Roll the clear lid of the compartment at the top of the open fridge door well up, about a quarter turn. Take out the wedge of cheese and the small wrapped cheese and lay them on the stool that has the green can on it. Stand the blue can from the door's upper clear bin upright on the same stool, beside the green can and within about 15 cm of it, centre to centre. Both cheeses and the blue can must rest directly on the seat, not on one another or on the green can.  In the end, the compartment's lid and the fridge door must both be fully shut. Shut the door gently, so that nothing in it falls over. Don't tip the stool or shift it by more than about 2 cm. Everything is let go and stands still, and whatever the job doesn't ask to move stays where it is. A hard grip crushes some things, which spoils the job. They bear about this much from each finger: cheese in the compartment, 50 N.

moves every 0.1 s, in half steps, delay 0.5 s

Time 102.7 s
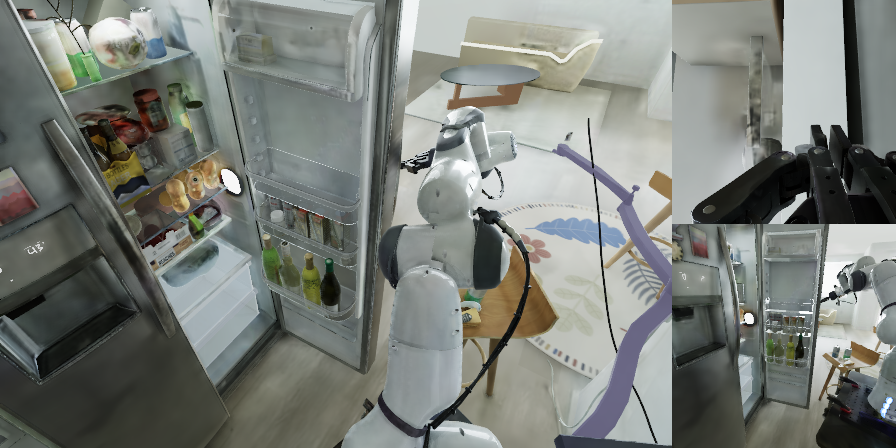C541 R552656502432550554438501421010e545613359

R500492500
R499496498
hold
hold
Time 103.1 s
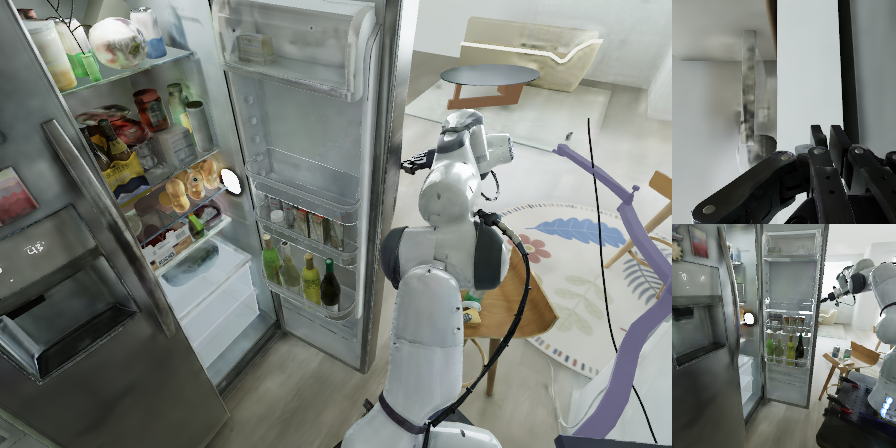C541 R550658503429548552441499420010e547615360

hold
hold
hold
hold
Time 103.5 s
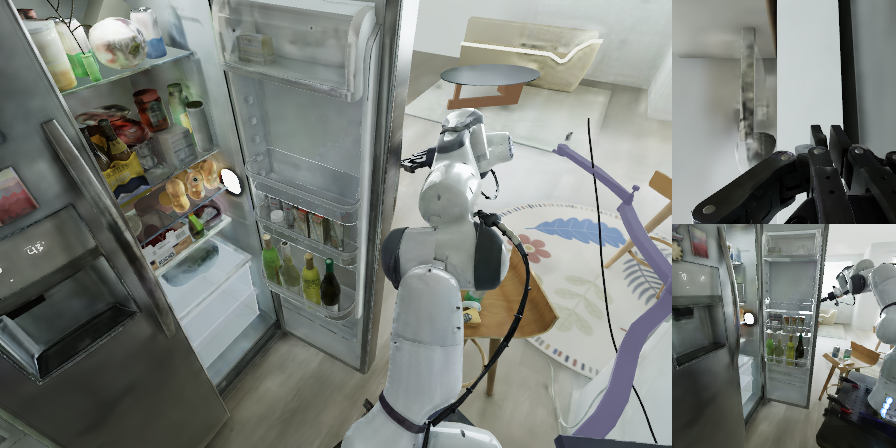C541 R550656504429547552441500419010e547616361

hold
hold
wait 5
R488496485
R478496471
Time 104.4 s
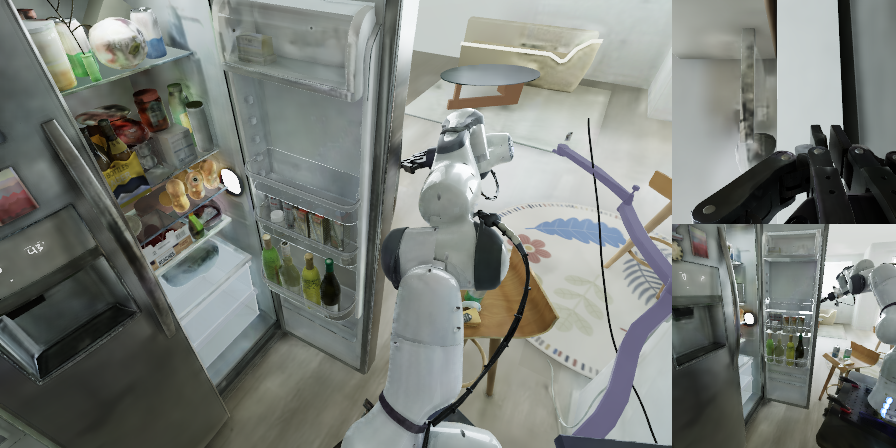C541 R550657504429547552441499419010e547616361

R477496461
R482498457
R490500455
R488504449503498495500
R483504445502496493500
R480506441500496494500
